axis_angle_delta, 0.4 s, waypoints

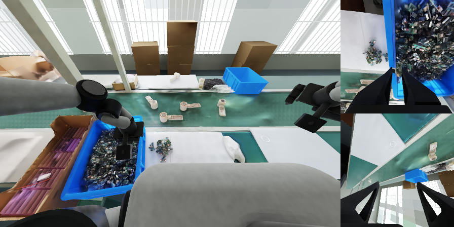R 337 -429 298, 42 -41 -81, 71 71 0, 89. L 285 213 153, 1 1 -100, -10 99 1, 21. Base. Camera 64 61 553, 69 0 -72, 0 -100 0

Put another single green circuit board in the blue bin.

left position: 3.2 4.9 -0.6; rotation: -0.08 -0.02 1.00 3.4; gripper: 1.6
base: 0.0 0.0 0.0
